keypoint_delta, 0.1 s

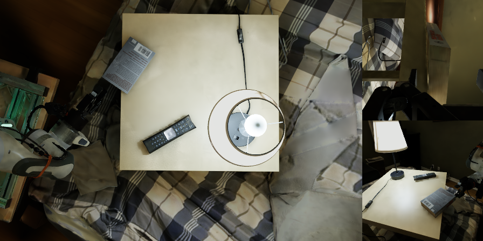R -263 1446 189, 64 -2 77, -1 -100 -2, 77. Camera 1895, 0 100 6, 100 0 0

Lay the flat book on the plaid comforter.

R527502534496491501498515504
